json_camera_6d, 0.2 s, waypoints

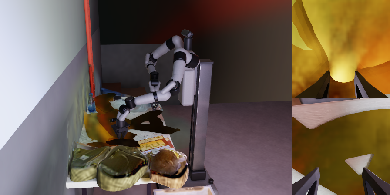R 59 78 1928, -1 93 35, 1 36 -93, 54. L -162 258 1656, -2 93 38, 80 -21 56, 30. Camera 840, 0 -94 -34
{"right": {"position": [0.059, 0.078, 1.928], "rotation": [1.000, 0.008, 0.018, 0.014, 0.355, -0.935], "gripper": 0.054}, "left": {"position": [-0.162, 0.258, 1.656], "rotation": [-0.600, -0.312, 0.737, 0.800, -0.212, 0.562], "gripper": 0.030}}

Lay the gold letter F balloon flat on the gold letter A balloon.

{"right": {"position": [0.059, 0.078, 1.928], "rotation": [1.000, 0.008, 0.019, 0.014, 0.354, -0.935], "gripper": 0.055}, "left": {"position": [-0.151, 0.250, 1.654], "rotation": [-0.495, -0.323, 0.807, 0.869, -0.167, 0.466], "gripper": 0.019}}
